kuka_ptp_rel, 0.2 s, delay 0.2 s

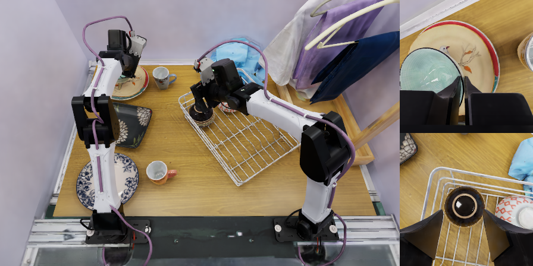R joints 36 112 90 -14 -5 -6, 432 24 153, 59 55 -60, 69 -73 1, 62. L joints 1 141 129 -36 3 23, 618 322 95, 67 -4 -74, -32 -92 -23, 6. Camera -111 42 853, 49 -1 -87, -1 -100 0

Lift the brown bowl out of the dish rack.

R: PTP_REL {A1 -0.08, A2 0.64, A3 -0.97, A4 1.37, A5 -0.14, A6 -0.02}
R: GRIP(61.4)
L: PTP_REL {A1 0.02, A2 0.11, A3 -0.89, A4 1.12, A5 0.01, A6 0.02}
L: GRIP(0.0)
